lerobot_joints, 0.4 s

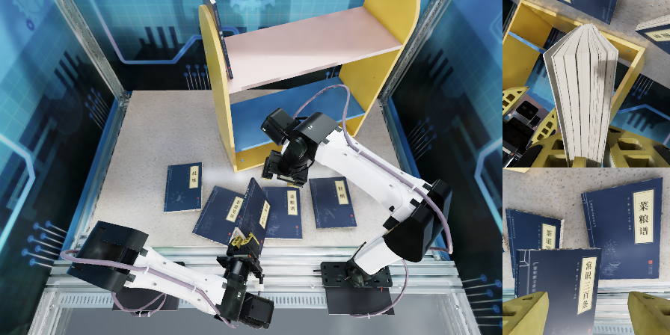R joints 44 91 89 -76 -5 56, 220 -73 204, 7 19 -98, -19 -96 -20, 53. L joints -107 96 53 -53 -73 54, 79 13 150, 93 -25 -28, 9 87 -48, 8. Camera -114 0 849, 50 0 -86, 0 -100 -1
{"right_j1.pos": 43.8, "right_j2.pos": 91.4, "right_j3.pos": 88.6, "right_j4.pos": -76.4, "right_j5.pos": -5.2, "right_j6.pos": 55.9, "right_grip.pos": 57, "left_j1.pos": -107.1, "left_j2.pos": 96.0, "left_j3.pos": 53.0, "left_j4.pos": -52.7, "left_j5.pos": -73.3, "left_j6.pos": 53.7, "left_grip.pos": 9}

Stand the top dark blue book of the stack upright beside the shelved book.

{"right_j1.pos": 45.9, "right_j2.pos": 92.4, "right_j3.pos": 94.6, "right_j4.pos": -77.3, "right_j5.pos": -2.8, "right_j6.pos": 66.4, "right_grip.pos": 56, "left_j1.pos": -107.1, "left_j2.pos": 96.0, "left_j3.pos": 52.9, "left_j4.pos": -52.7, "left_j5.pos": -73.3, "left_j6.pos": 53.7, "left_grip.pos": 0}
